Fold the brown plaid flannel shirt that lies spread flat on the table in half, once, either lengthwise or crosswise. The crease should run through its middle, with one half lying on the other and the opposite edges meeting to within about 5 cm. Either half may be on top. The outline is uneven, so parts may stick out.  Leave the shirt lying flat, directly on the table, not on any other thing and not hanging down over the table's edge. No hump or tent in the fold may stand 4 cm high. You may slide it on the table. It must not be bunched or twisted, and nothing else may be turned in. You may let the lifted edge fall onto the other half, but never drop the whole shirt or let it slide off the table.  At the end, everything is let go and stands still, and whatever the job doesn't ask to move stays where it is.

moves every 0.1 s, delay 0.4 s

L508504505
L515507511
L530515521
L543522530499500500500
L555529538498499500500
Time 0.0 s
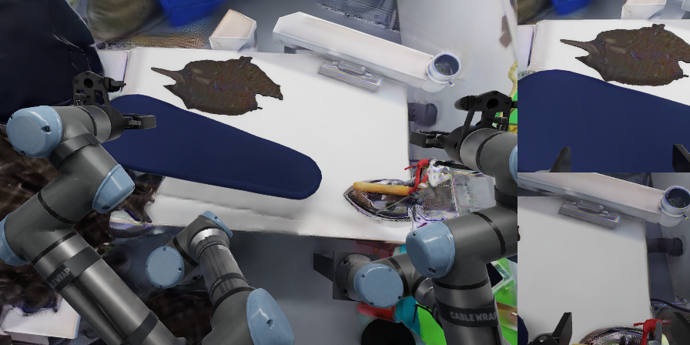C577 R600667312505588548600499493088 L417670326504589546600498494087

L564533543497499500500
L569537546495498500495
L572539548494498500495
L573541548493498500491
L573542549492497500491
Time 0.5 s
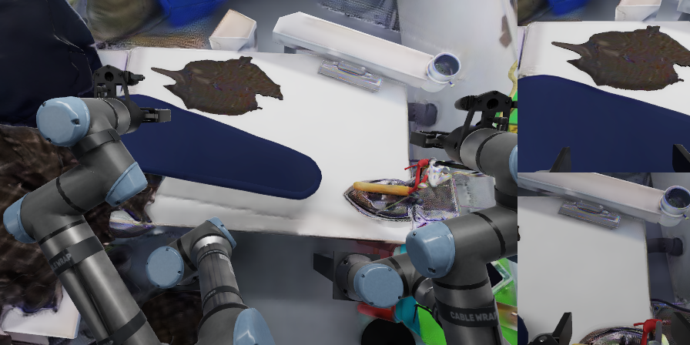C577 R600667312505588548600499493088 L426674333504589545600498495087

L573543549491497500490
L573544548490496501492
L572546548489496501489
L572547547488496501490
L571549546488496501488
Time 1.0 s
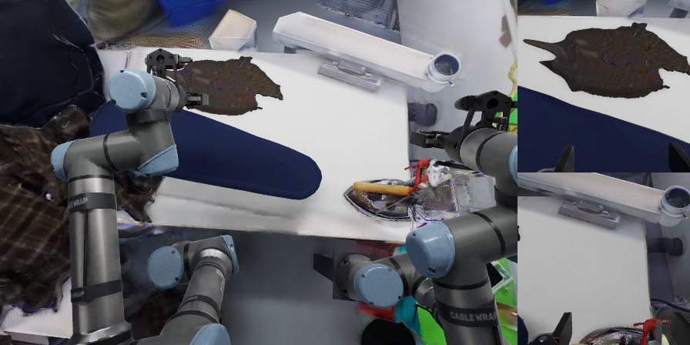C577 R600667312505588548600499493088 L447686347503592539600498497081

L570550546487496500489
L569553545486495500486
L568555544486495500489
L566557543486495500486
L565559542486495501489
